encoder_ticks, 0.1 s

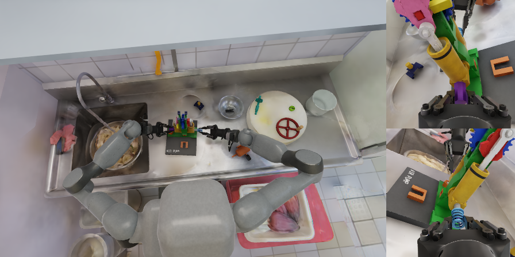R joints 14 24 -87 95 30 25 -12, 487 -111 89, 37 81 -45, 86 -11 50, 25. L joints 5 -39 44 -88 -16 -2 45, 513 67 86, 17 -73 -66, -91 13 -38, 22. Camera 75 -44 1285, 34 -2 -94, -10 -100 -2
2207,2317,1061,3130,2390,2332,1913,25,2107,1599,2549,1050,1864,2031,2556,22

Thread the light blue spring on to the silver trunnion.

2207,2327,1062,3136,2392,2319,1921,0,2107,1599,2549,1050,1864,2031,2556,0
